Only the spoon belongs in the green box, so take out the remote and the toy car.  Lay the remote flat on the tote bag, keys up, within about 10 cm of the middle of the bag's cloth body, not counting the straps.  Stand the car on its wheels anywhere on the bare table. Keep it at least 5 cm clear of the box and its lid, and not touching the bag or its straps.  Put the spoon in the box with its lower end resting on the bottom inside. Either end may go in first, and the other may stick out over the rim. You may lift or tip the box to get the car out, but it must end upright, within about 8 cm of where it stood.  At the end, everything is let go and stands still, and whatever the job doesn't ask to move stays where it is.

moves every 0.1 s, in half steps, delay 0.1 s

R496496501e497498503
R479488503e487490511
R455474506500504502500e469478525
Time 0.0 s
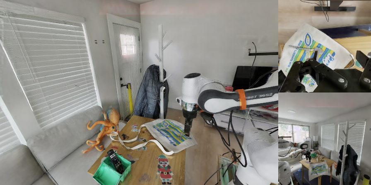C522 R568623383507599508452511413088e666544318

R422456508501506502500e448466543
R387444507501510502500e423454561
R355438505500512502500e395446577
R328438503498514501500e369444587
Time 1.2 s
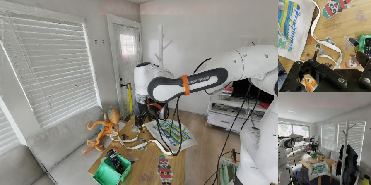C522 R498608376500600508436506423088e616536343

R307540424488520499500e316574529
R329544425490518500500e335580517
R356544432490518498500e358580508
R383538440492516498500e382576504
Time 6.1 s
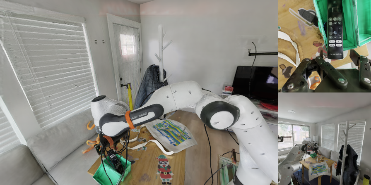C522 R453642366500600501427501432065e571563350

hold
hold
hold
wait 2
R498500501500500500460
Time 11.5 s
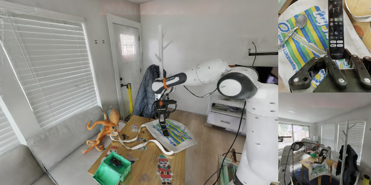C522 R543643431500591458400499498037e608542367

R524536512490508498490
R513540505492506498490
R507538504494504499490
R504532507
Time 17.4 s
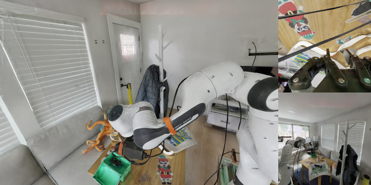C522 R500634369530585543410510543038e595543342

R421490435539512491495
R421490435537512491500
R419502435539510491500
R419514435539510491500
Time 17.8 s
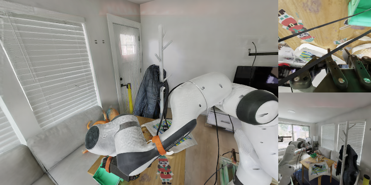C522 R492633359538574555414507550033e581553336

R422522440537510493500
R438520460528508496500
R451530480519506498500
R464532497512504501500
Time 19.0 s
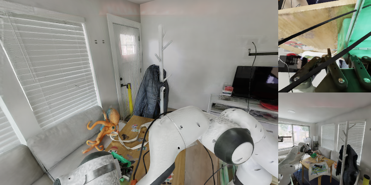C522 R483646349546562564418503556033e563575328

R486506505507498504500
R486502505507498504500
R486498507505496503500
R486494507505496503500
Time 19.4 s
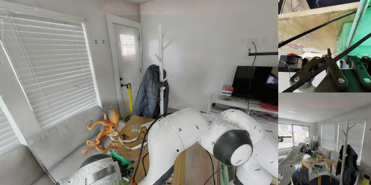C522 R483647349547561564418503557033e562576327

R486494505505496503500
R486494505505496503500
R489496503
R493498502
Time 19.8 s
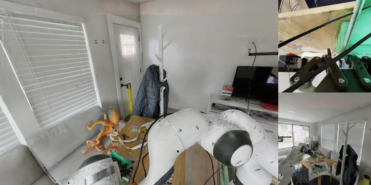C522 R482646349545560566417501556033e562576327

R496500501
hold
hold
hold
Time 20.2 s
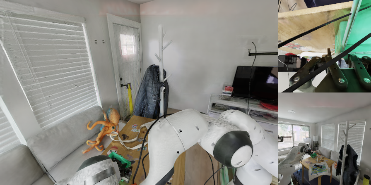C522 R481646349545560566417501556033e562577327

R500502500500500500467
R500500500500500500467
R500502500500500500469
R500502500500500500479
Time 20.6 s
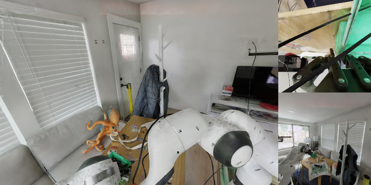C522 R481646349545560566417501556012e562577327

R500500500500500500488
R500502500
R500484498490500506500
R502464499481500510500
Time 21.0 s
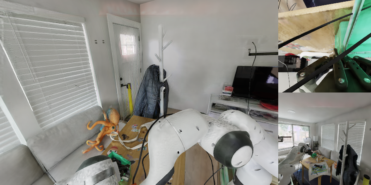C522 R480646349544561566417499555003e563575328

R511462497469500519497
R524462494457500524497
R545466493450500527497
R562472492448500528497
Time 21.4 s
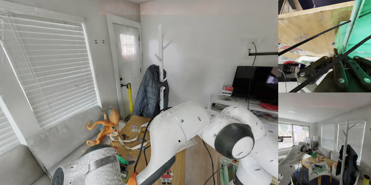C522 R477644349536574556417499555003e567568332

R579480490450500529497
R587486488450500529497
R596492488452500529497
R600496487451498531497
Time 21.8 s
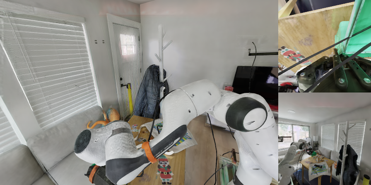C522 R483643348522592532417501556003e583551340

R603498490451498531497
R605500491453498532497
R605500491453500532497
R603500490453500534497
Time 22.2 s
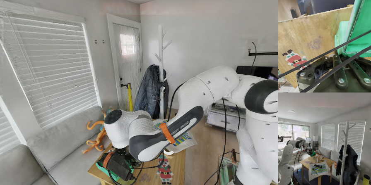C522 R490644347510599511417502555003e598542342

R599502491455502534497
R596502495454502536497
R593504498454502536497
R589504499456502537497
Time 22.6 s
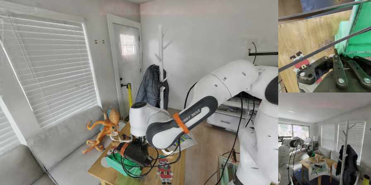C522 R501647345493598482416504554003e614536341

R584506500456502537497
R579506499456502537497
R560502498471502528497
R554498497471504528497
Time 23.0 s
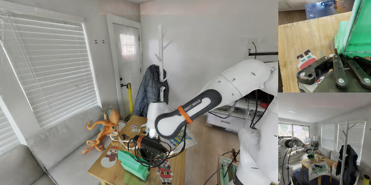C522 R510650347479590463416503554003e623534341

R548492491471504528497
R540488489473502524497
R539488493473502524497
R536484488472502522497
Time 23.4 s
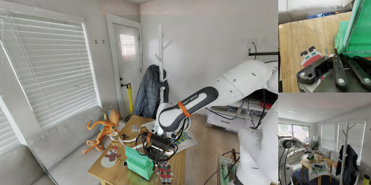C522 R514652347471583453416501555003e626534342

R535482484470500521497
R530480485475500519497
R524478485468502523497
R520476486460502529497
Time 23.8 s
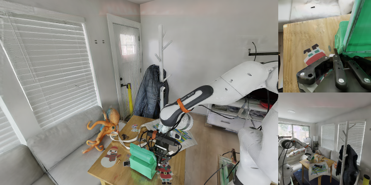C522 R517652347465574443416501554003e627534344

R519476490453502534497
R515480498450502535497
R508486500465502526497
R502490500480502516497
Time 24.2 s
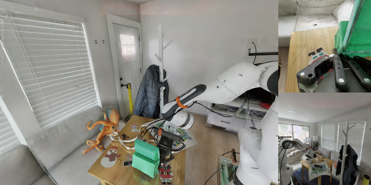C522 R520651347455554429416501554003e625534346

R497488495489502510497
R494482490492502506497
R494478492492502506497
R494480492493502504497
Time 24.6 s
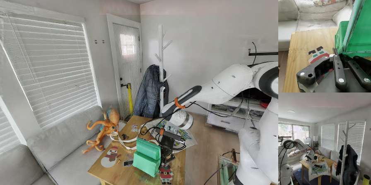C522 R520651347454552428416501554003e623535348

R497484495495502505497
R498488500
R502492500
R502494500
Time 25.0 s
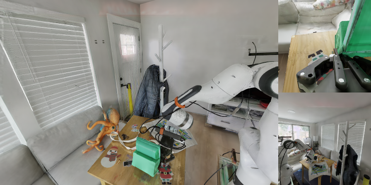C522 R519650347453550427416500555003e623535348

R504496501
R502496499
R502498499
R503500497
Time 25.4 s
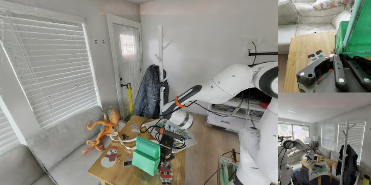C522 R519649347452549427416500555003e623535348

R505500497
R505502497
R505502497
R503502497
hold
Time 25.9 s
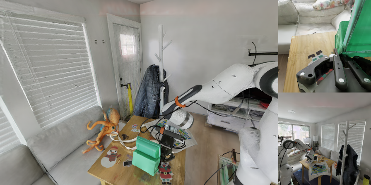C522 R519649346452549427416500555003e624535347

hold
hold
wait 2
R498486500515500489497
R497468497528500480497
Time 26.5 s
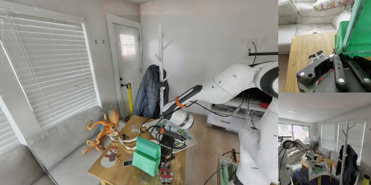C522 R519649346453552428416500555003e627534346

R495464495540500473497
R493458494546500470497
R483474496551502469497
R474494498551502469497
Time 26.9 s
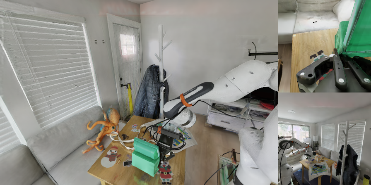C522 R519644345463572442416501555003e633534341

R461510499549502469497
R452520501549500467497
R444518503547500466497
R435516505547500466497
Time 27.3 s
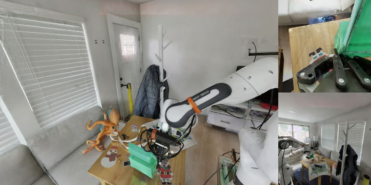C522 R516645344474588460416500555003e634534338

R426510509547500468497
R421504511547502468497
R417500512545502468497
R419496513545502466497
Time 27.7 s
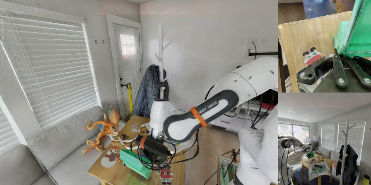C522 R509644344487598483416499555003e626534338

R419496513544502465497
R416496514544502465497
R414500514544502465497
R413502512546500464497
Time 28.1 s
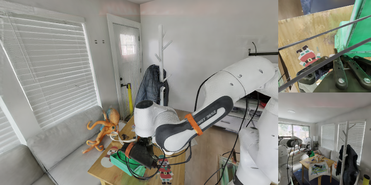C522 R501641346505599509417499555003e611537340

R413506510546500464497
R414508508548502464497
R415512510547502466497
R415514510547502466497
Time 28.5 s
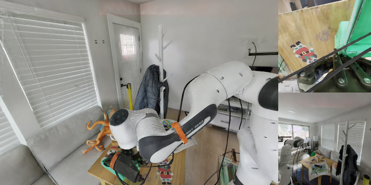C522 R494639347521592532416500555003e594544340

R419516511547502466497
R423518510549502467497
R429524511551502467497
R436526511551502467497
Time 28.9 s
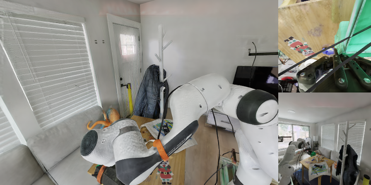C522 R488638348533581549416501554003e579554337

R447534506542502473497
R458538504531502481497
R468538504522502487497
R476532506519502490497
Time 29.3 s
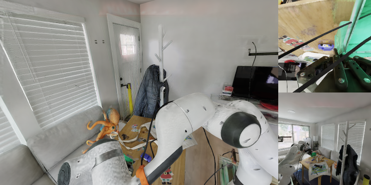C522 R484642348541568561417501555003e568566332

R480526507516500492497
R483526504516500492497
R485524502514498493497
R485520501512498493497
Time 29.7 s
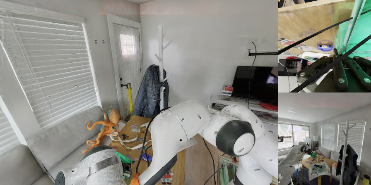C522 R483644349544564563417501556003e565571330

R487516503512498495497
R487512503509498496497
R487512503509498496497
R489512503509496496497
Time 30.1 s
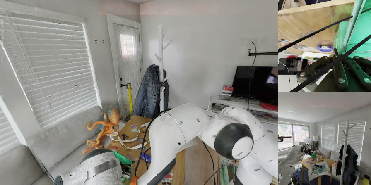C522 R482644349544563564418501557003e563574329

R489512501507496496497
R492510500505496497497
R496506501
R498502501
